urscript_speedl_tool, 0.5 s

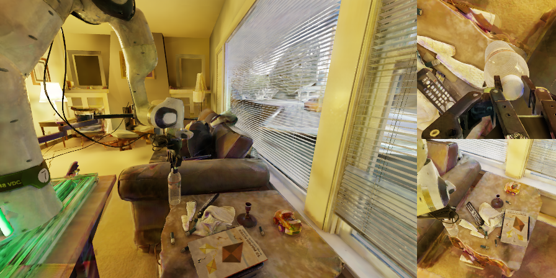R -165 377 770, -4 100 -2, -57 0 82, 29. Camera 579, 0 27 96, 100 -2 0

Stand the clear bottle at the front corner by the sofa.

speedl(in_tool([0.000, 0.000, 0.012, 0.01, -0.01, 0.00]), a=5)
rq_move(255)
